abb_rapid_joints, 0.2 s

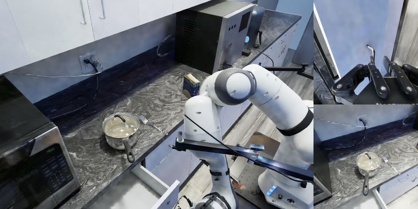R joints 19 57 46 -135 -133 105 71, 268 455 -115, 73 22 -64, -67 4 -74, 28. Camera 57 716 798, 51 -60 -62, -76 -65 0
MoveAbsJ [18.7,56.6,46.3,-135.2,-133.5,104.6,70.9], vmax, fine, tool0;
g_MoveTo 27.5;

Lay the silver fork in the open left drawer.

MoveAbsJ [-3.3,44.7,59.8,-146.0,-117.3,117.5,73.8], vmax, fine, tool0;
